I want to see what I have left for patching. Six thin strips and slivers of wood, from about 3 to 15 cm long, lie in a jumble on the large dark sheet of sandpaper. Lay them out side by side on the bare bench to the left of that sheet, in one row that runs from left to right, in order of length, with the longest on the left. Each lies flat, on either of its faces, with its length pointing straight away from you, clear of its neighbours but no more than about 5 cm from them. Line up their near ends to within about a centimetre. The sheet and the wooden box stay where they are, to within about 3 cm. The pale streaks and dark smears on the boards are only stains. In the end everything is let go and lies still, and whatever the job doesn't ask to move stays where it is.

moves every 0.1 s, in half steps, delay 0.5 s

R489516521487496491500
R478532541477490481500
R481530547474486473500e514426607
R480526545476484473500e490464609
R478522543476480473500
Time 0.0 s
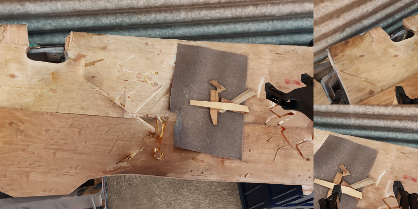C567 R578663334478560577596499529072e621646213 L392662326533557576592498461073e384660207

R472520542477478477500
R480520535477476475500e483402591
R484524531474474473500e475398590
R485524527474472471500e463406588
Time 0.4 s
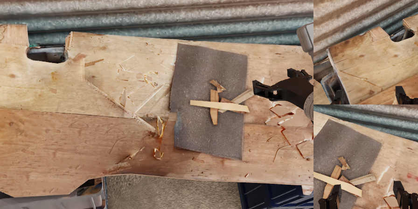C567 R574671340481574565593493536072e623637227 L392662326533557576592498461073e384660207

R487522525476470471500e455418585
R487518519479472475500
R485520511479474481500
R484524505477472483500
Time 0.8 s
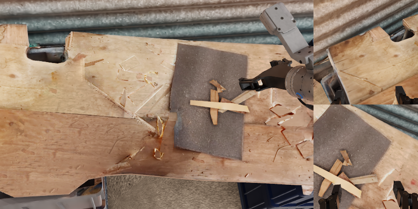C567 R569677345483586549585487551072e619627244 L392662326533557576592498461073e384660207

R486526503477472483500
R488522501479474485500
R490518499483478489500e448464537
R494516498487482491500e456472529
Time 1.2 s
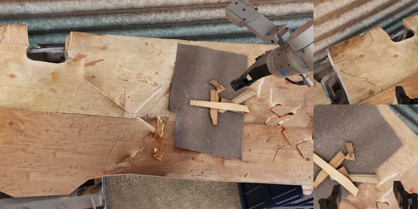C567 R565682348490594532572484568072e612614258 L392662326533557576592498461073e384660207

R500508500494492494500
R500506500494492496500
R496508496492490496500
R494510496492488496500
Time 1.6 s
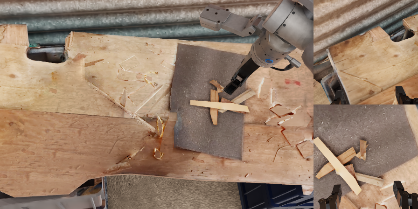C567 R561688348495599513553491584072e600605269 L392662326533557576592498461073e384660207

R494510494490488497500
R496512494490488495500
R498508498494492496500
R500504500
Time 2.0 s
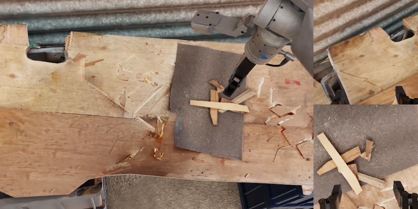C567 R560690347497600508547495588072e595602273 L392662326533557576592498461073e384660207

hold
hold
hold
R487512489500488500460
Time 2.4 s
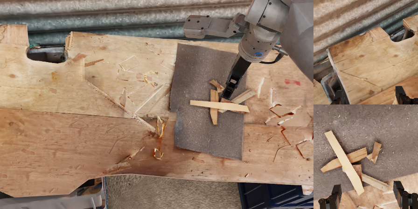C567 R559692346500600500538500592072e590602276 L392662326533557576592498461073e384660207

R473522479500474502460
R464530474498472502463
R469528476498478502482
R471526480498480500493
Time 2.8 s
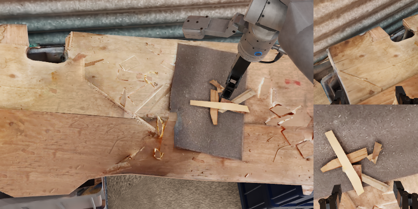C567 R559692346500600500538500593072e589602276 L392662326533557576592498461073e384660207

R481516487498488500500e490494505
R488516493500492500500
R494516496500492500500
R492518494500492500500
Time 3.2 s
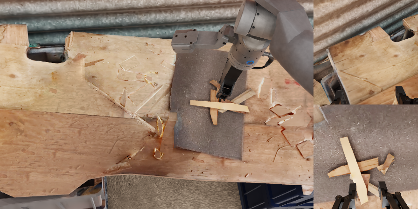C567 R554696343499600500523501597028e589602277 L392662326533557576592498461073e384660207

R494516494500494500500
R494514494500494500500
R494514494500494500500
R494514494500494500500
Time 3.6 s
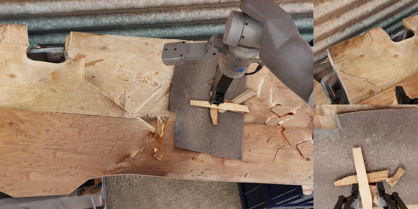C567 R550700340499600499515501599024e588603277 L392662326533557576592498461073e384660207

R494512496498494500500
R496508498
hold
hold
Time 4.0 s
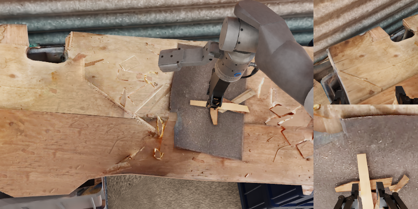C567 R549703339499600499511501599024e587604278 L392662326533557576592498461073e384660207

hold
hold
R500506500
R500510500
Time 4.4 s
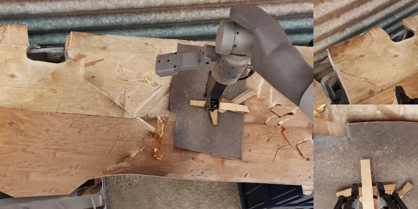C567 R548705339499600498507502600024e586605278 L392662326533557576592498461073e384660207

R500510500
R498510500
R498510500
R498510500
R498510502
R498510502
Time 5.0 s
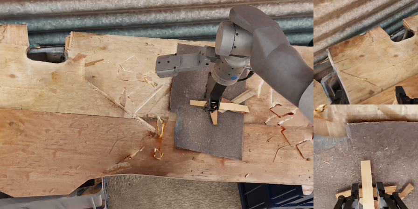C567 R548706339499600498507503600024e586605278 L392662326533557576592498461073e384660207

R498510500
R500500500
R500500500
hold
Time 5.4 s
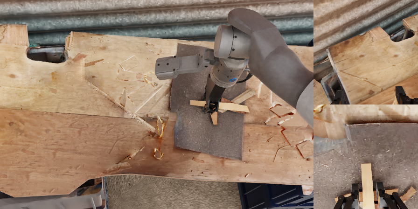C567 R548708339499600498507502600024e586606279 L392662326533557576592498461073e384660207

hold
R500504500500500500495
R500508500500500500495
R500508500500500500494
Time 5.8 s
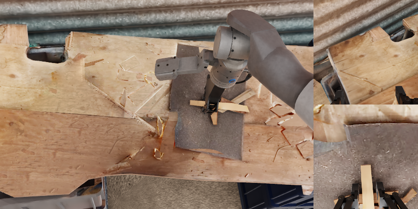C567 R548709339499600498507502600024e586607279 L392662326533557576592498461073e384660207

R500506500500500500494
R500506500500500500494
R500504498500500500495
hold
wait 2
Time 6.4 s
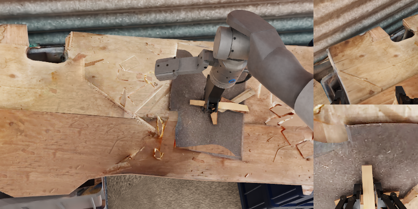C567 R548709339499600498507502600018e586607279 L392662326533557576592498461073e384660207

R500496498
R500488498
R500470498500500500495
R500456502500500500507
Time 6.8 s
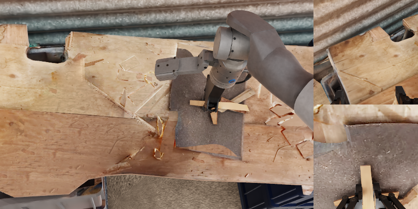C567 R548710339499600498507502600015e586607279 L392662326533557576592498461073e384660207

R500468504
R502488502
hold
hold
hold
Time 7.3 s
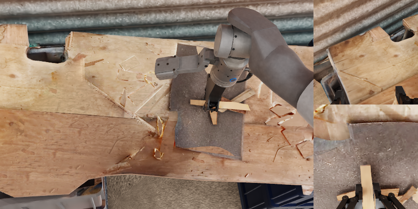C567 R548706338499600497507503600014e586606279 L392662326533557576592498461073e384660207

hold
R482494495500486500500
R463488488500470500500
R443486481500462500500
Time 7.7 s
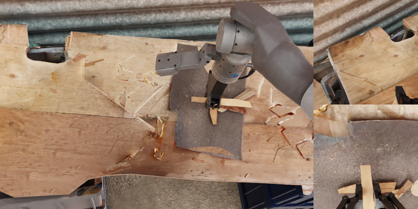C567 R548704339499600497507503600014e586604278 L392662326533557576592498461073e384660207

R439488477500462500500
R435492476500462502500
R435492478500464502500
R433494478500464500500
R431496478500462500500
R431498476500462502500
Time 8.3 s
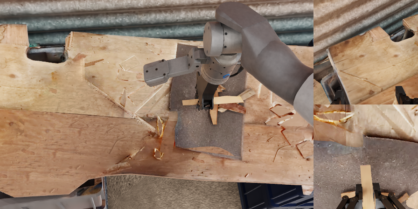C567 R541702336499600498487502599014e584602279 L392662326533557576592498461073e384660207

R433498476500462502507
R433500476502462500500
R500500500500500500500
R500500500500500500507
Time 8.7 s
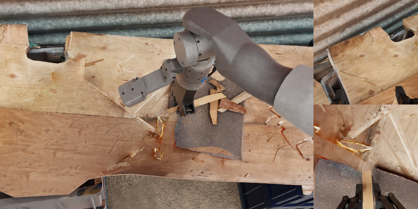C567 R528701332500600498462502592013e578600281 L392662326533557576592498461073e384660207

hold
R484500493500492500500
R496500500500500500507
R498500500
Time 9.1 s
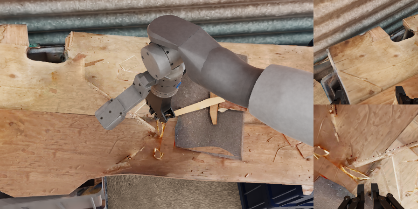C567 R517701328500600498442502582010e572599282 L392662326533557576592498461073e384660207

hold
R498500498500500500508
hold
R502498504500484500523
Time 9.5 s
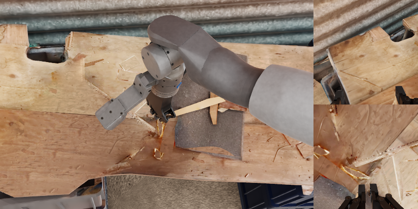C567 R518701328500600498442502581007e572599282 L392662326533557576592498461073e384660207

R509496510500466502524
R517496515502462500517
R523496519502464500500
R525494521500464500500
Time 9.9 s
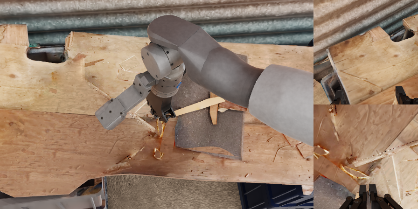C567 R518701328500600498442502581004e572599282 L392662326533557576592498461073e384660207

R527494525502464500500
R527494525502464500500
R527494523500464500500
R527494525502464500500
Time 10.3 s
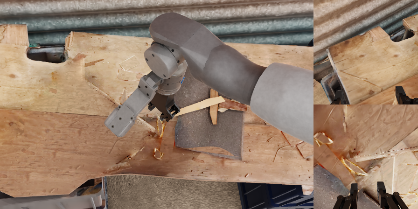C567 R518700329500600498427501568027e572599282 L392662326533557576592498461073e384660207

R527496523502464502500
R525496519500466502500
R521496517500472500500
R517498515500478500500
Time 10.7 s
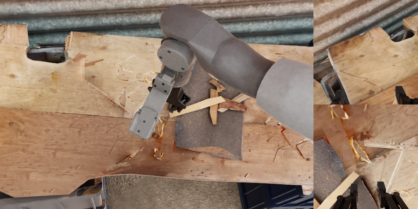C567 R523699333500600499411501545027e573599282 L392662326533557576592498461073e384660207

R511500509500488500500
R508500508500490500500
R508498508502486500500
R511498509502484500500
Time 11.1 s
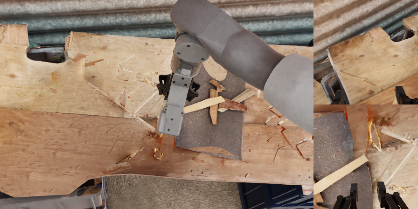C567 R528698337500600499401500517027e574599282 L392662326533557576592498461073e384660207

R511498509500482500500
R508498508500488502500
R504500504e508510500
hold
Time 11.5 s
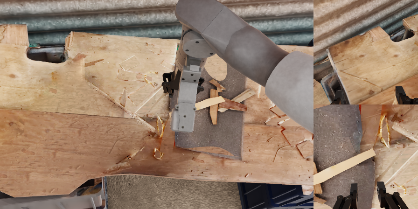C567 R530697339500600500400500506027e574600282 L392662326533557576592498461073e384660207

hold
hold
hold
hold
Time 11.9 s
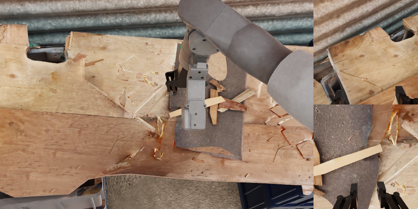C567 R532697341500600500400500496027e574600282 L392662326533557576592498461073e384660207

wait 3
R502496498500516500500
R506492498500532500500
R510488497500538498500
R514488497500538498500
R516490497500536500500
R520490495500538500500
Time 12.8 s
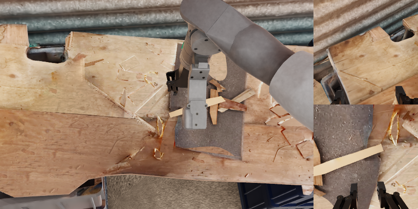C567 R532697341499600500400499498027e575601282 L392662326533557576592498461073e384660207

R522494493500538500500
R522496493500538500500
R522506493500538500500
R518512495500538500500
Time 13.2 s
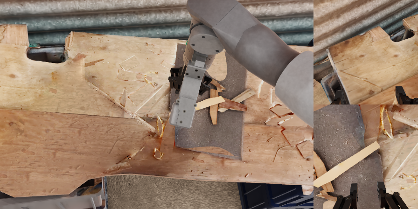C567 R534695340500600500403500524027e577599281 L392662326533557576592498461073e384660207

R514518493498538500500
R512520493498538500500
R510522493498538500500
R510524495500538500500
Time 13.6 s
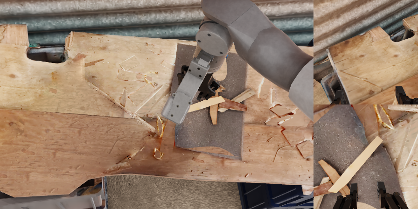C567 R538694339500600500413500550027e581598279 L392662326533557576592498461073e384660207

R508522496500534500500
R506520496498528500500
R504516498500524500500
R502514500500524500500
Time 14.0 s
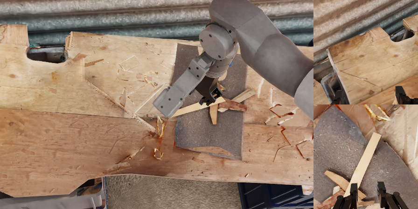C567 R541698338500600500431500572027e583599279 L392662326533557576592498461073e384660207

R502514498500524502500
R502514500500522502500
R502510500500516500500
R498504500500508500500
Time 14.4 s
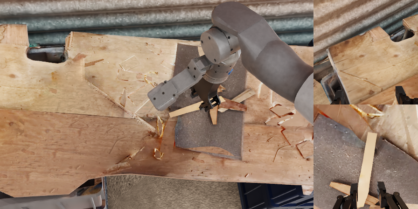C567 R542702337500600500449500586027e584601279 L392662326533557576592498461073e384660207

hold
R496500502
hold
hold
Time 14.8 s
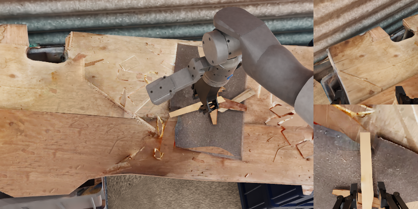C567 R543704337500600500463500593027e585603279 L392662326533557576592498461073e384660207

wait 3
R500504500500498502500
R500510500
R502510500500498502500
R502510500
R504510502
R504512502
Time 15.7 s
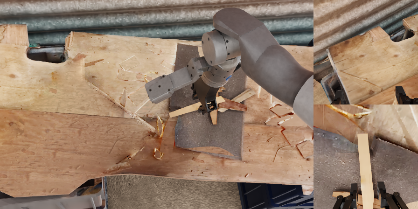C567 R543705337499600500465500594027e585603279 L392662326533557576592498461073e384660207

R502510500
R500510498
R502512500
R502512500
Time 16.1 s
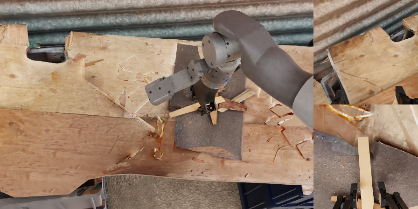C567 R542707337498600500464499593027e585604279 L392662326533557576592498461073e384660207

R500500500
R500500500
hold
hold
